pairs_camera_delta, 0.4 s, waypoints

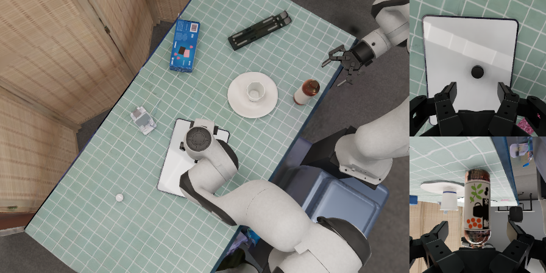R 471 -228 1306, -79 57 24, 55 82 -15, 85. L -16 57 1258, 0 15 99, 98 22 -3, 60. Camera 1371, 0 -17 -99

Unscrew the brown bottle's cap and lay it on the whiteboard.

R: position x=+0 y=+0 z=+0 rotation rx=+0.0 ry=+0.0 rz=-0.1 grip=+1 | L: position x=+2 y=+3 z=-4 rotation rx=-1.0 ry=-0.1 rz=-0.4 grip=+1
